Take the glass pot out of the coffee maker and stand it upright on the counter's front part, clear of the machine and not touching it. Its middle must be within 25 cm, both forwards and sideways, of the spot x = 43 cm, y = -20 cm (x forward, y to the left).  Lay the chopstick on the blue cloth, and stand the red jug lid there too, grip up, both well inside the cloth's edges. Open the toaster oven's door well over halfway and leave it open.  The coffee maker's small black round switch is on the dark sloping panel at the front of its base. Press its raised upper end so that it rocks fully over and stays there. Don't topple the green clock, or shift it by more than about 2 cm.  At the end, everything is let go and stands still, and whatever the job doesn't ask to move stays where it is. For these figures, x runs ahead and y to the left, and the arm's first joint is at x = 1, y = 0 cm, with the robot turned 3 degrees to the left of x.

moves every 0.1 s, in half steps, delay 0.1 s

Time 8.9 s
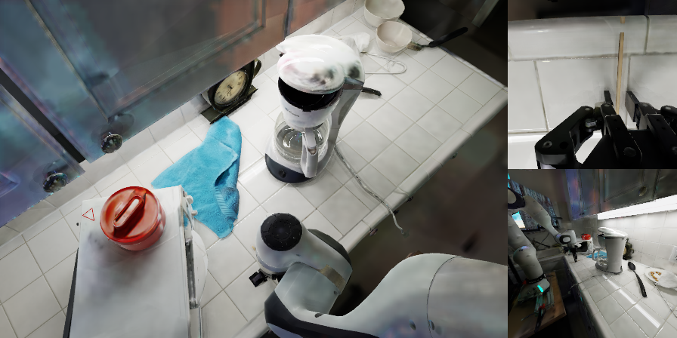C563 R514731292499600500421499438022e589591239

R505510495500500500479
R504506491498500500489
R502504488
R502504488
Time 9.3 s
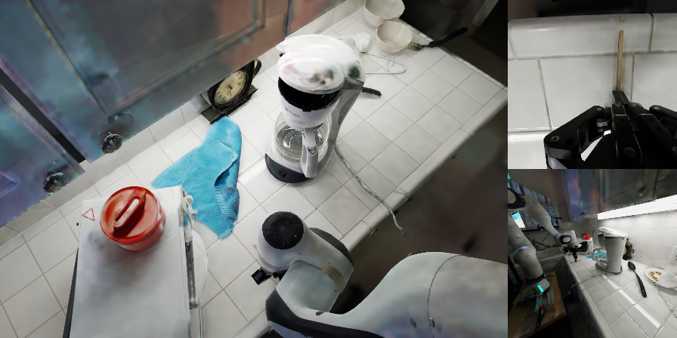C563 R515731293499600500421499438003e589591239

R502504488
R502504488
R502504488
R502504488
R502504488
R502504488
R502504488
R502504488
R502504488
R502504488
R502504488
R502504488
R502504488
R502504488
R502504488
R502504488
R502504488
R502504488
R504466493
R502428498
R487422522496498501497
R466420546497496504497
R450432563495496505497
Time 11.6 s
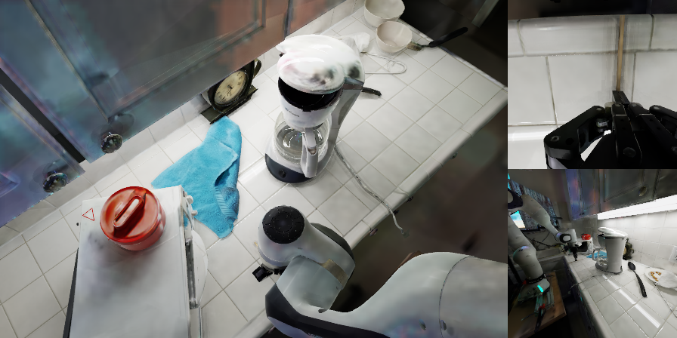C563 R515727295499600500422500437003e591590238

R457454548493498503497
R453470552491498502497
R446482556492496500497
R435484566492496500497
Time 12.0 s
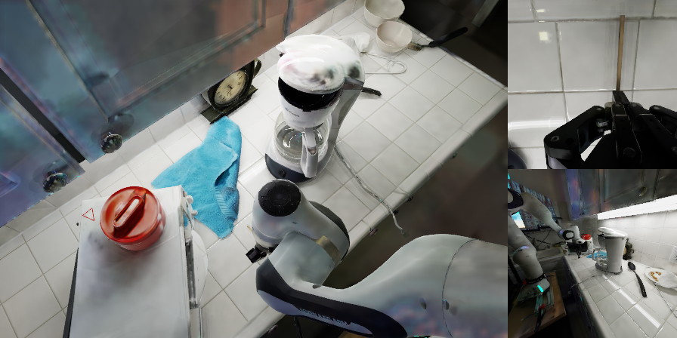C563 R511721304497600500423497436003e589591241

R444486554492496500497
R441484559492496500497
R438484563492496500497
R432480572492496500497
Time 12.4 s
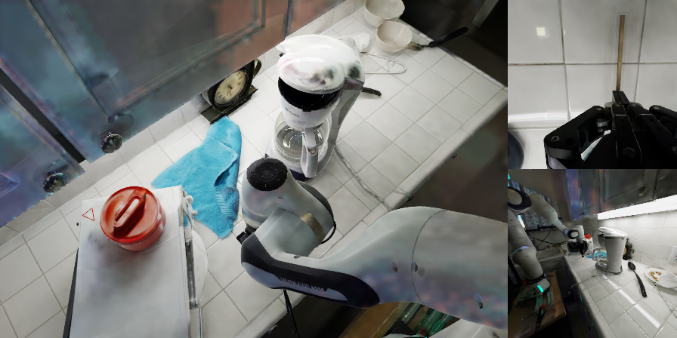C563 R505720314496600498424496435003e583592248

R442480555492496500497
R439482559492496500497
R437482561491496502497
R431480570491496502497
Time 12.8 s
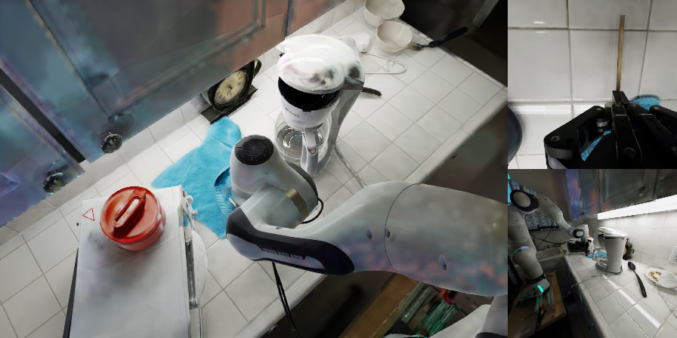C563 R499720324495600497425494434003e577594256

R438480553491496502497
R435480556491496502497
R431480557491496502497
R426478564489496504497
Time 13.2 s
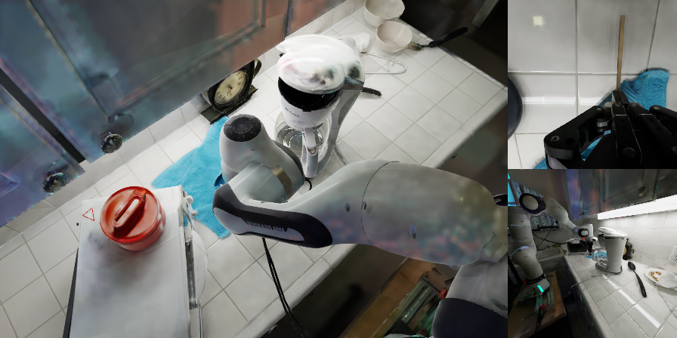C563 R493719335494600496427493432003e572597263

R435478550489496502497
R428482551489494504497
R420482551489494506497
R409482555486492507497
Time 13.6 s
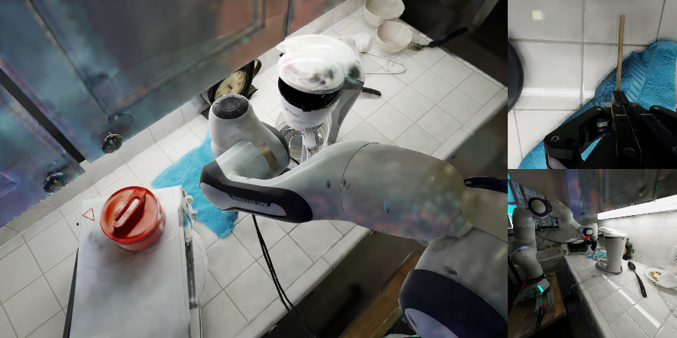C563 R487719345494600495428492431003e567602270

R423482537488494508497
R410490518483490511497
R396496499481486514497
R390496488479484514497
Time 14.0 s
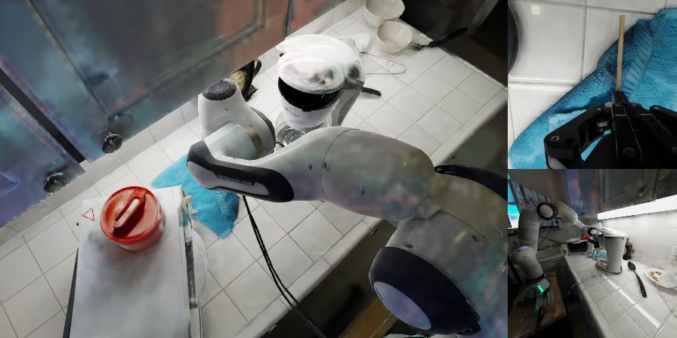C563 R479719352492599492431488428003e562608277

R390500478478482516497
R400504471479484514497
R410502469481486514497
R420498469483488513497
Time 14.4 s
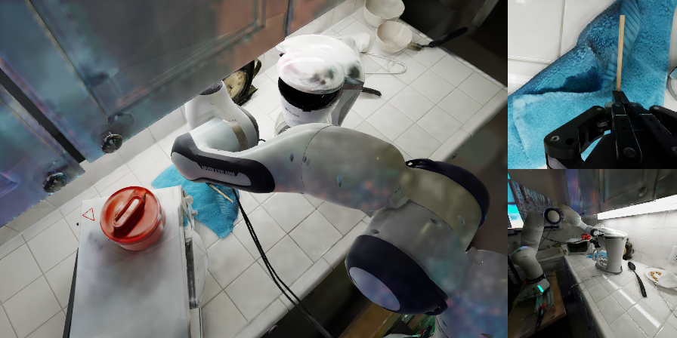C563 R468723352488598485438481424003e557614283

R434490472485492511497
R446490473486494509497
R457490473488496508497
R463492472489498506497
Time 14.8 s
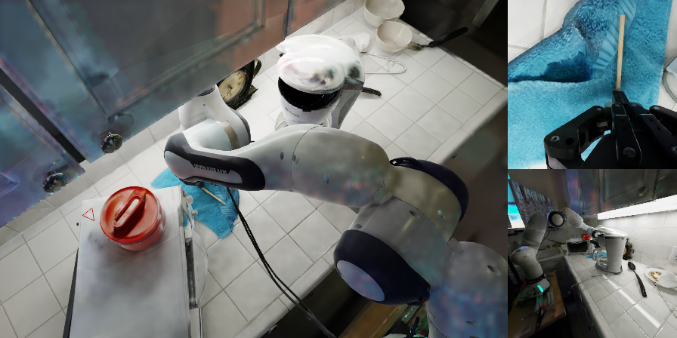C563 R463726351486597482441477422003e554618285

R465492472491498506497
R465494472491498506497
R464494474491498506497
R464490476493500507497
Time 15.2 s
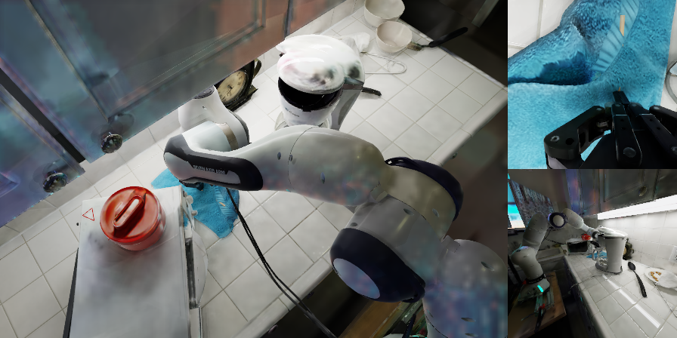C563 R463728351486597480442476422003e553620286

R464484476493500507497
R464480478493500507497
R464480476493500507497
R466480477493500507497
R466480477493500507497
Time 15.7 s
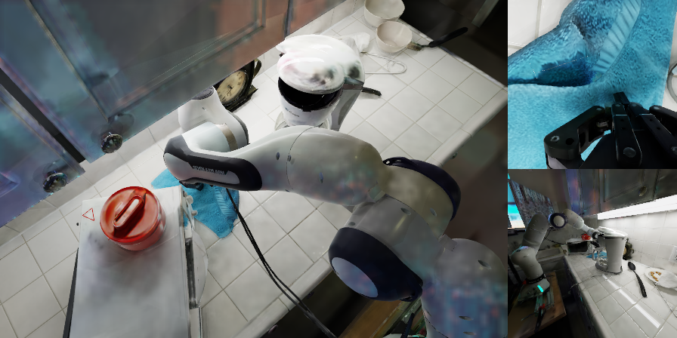C563 R462729350486597480442476422003e553620287

R471482480494500507497
R482486486
R493492493
R503496496
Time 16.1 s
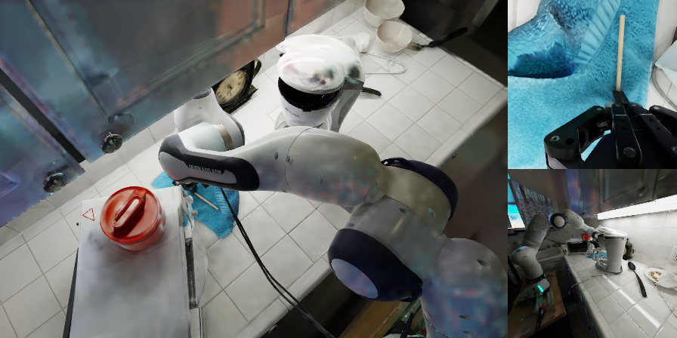C563 R458727348483596478443472423003e552621287

R504498499
R504500499
R504500501
R504500501
R504500501
R504500501
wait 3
R502500498500500498537
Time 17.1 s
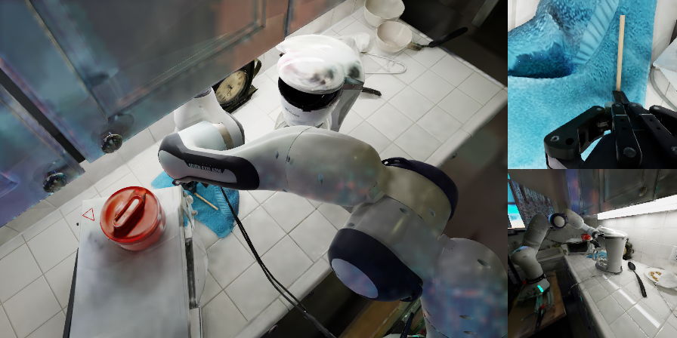C563 R458727348483596477443471423003e552621287

R502500498500500498537
R502500498500500498534
R502500500500500498525
R502500500500500498516
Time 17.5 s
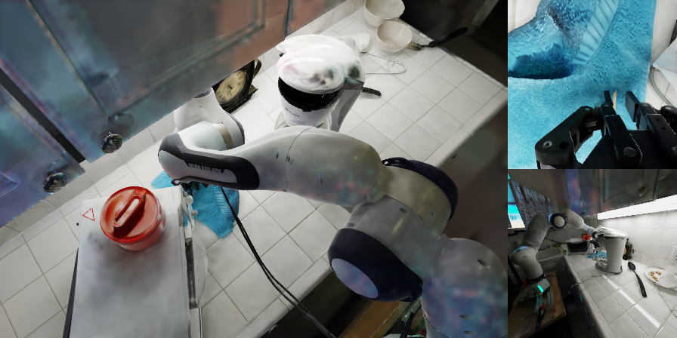C563 R458727347483596477443471423029e552621287

R502500500500500498507
hold
hold
hold
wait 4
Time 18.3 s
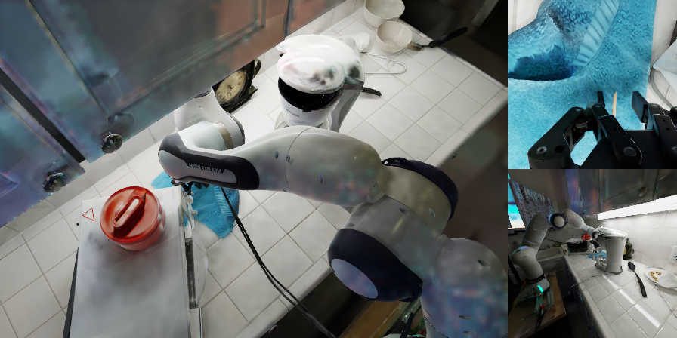C563 R458727347483596477443471423040e552621287

R520470504504504501500
R542440506508506500500
R571436504518516500500
R595444495527524497500
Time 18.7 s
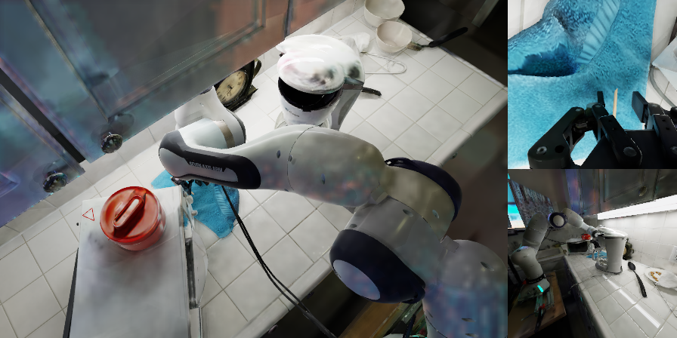C563 R460724349483596479442473423040e554618285

R584466487525522497500
R593482476529526498500
R595488473535528497500
R577496475529522498500
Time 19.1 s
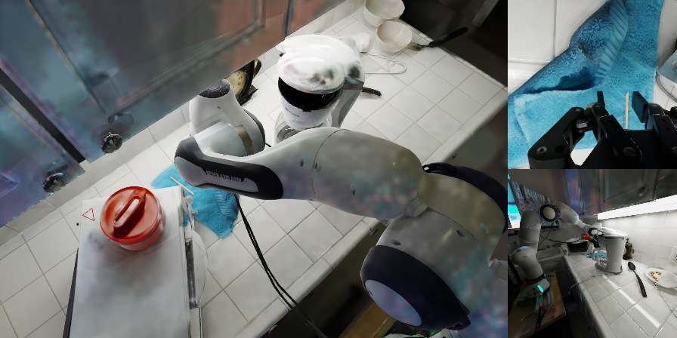C563 R471717350483598492434483427040e561608277

R584490470531522498500
R590482471535524499500
R572484476529518500500
R574468466531518498500
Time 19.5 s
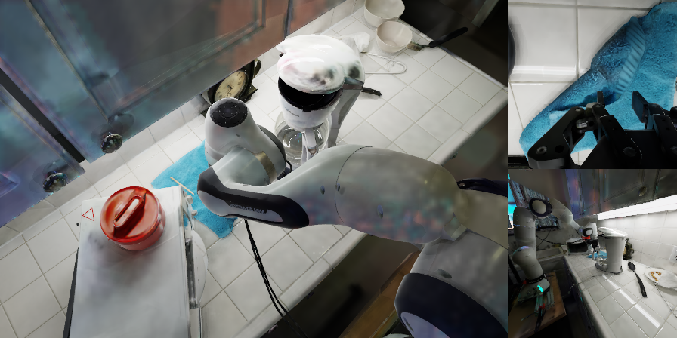C563 R481716349486599509426496433040e567601268

R574450460535520499500
R558422455533522497500
R542400443527520497500
R517380436520516502500
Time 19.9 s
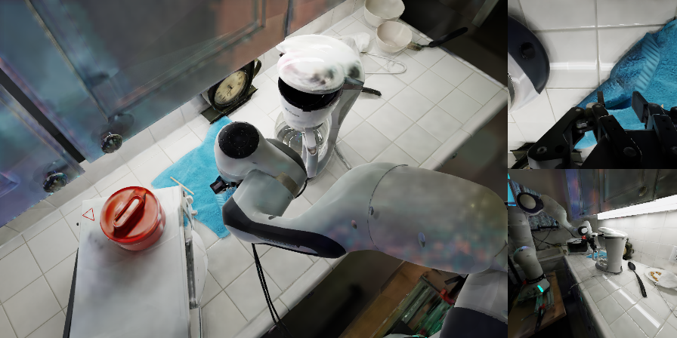C563 R490709347492596526420509440040e575595259

R503372433514512501500
R492368431511506504500
R482366429511500506500
R466368426514494511500
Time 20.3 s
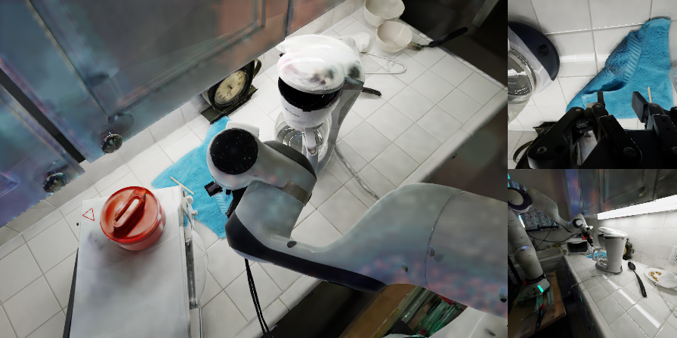C563 R490690339492594533417512446040e585592248

R454368423515490515500
R438380416516484520500
R426390411518480522500
R423414417518480524500
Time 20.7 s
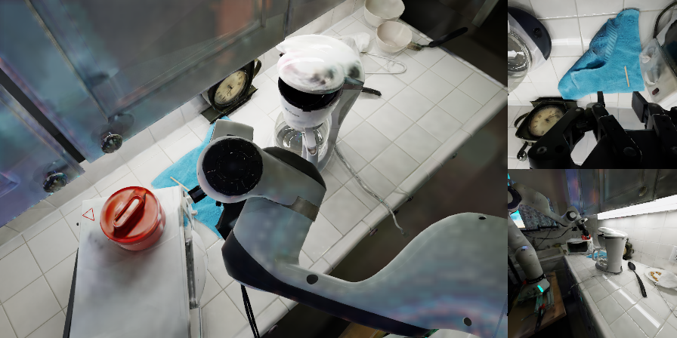C563 R483670329482590540419510442040e593590240

R421434425517480526500
R424450433515480526500
R444472452512484519500
R444478452512484519500
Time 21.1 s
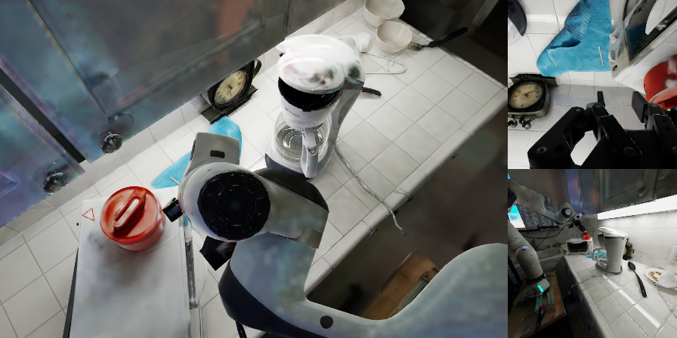C563 R472658318468584543425506434040e597590235

R439476449514482521500
R432474441516480524500
R443480448512484519500
R451482451511486518500
